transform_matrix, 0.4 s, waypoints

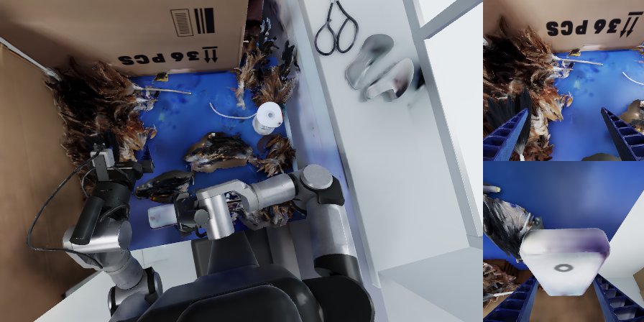R 211 137 99, -2 46 -89, -100 -2 1, 71. L 439 213 194, 81 -15 -56, -16 -99 2, 103. Camera 283 -43 919, 7 -10 -99, -20 -98 8
right matrix: 0.010 -1.000 -0.019 0.211 -0.886 -0.018 0.464 0.137 -0.464 0.012 -0.886 0.099; gripper: 0.071
left matrix: 0.557 -0.162 0.815 0.439 -0.072 -0.987 -0.147 0.213 0.827 0.023 -0.561 0.194; gripper: 0.103

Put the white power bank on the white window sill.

right matrix: 0.146 -0.986 -0.078 0.243 -0.868 -0.166 0.468 0.008 -0.474 -0.001 -0.881 0.189; gripper: 0.030
left matrix: 0.557 -0.160 0.815 0.439 -0.070 -0.987 -0.146 0.213 0.828 0.024 -0.560 0.194
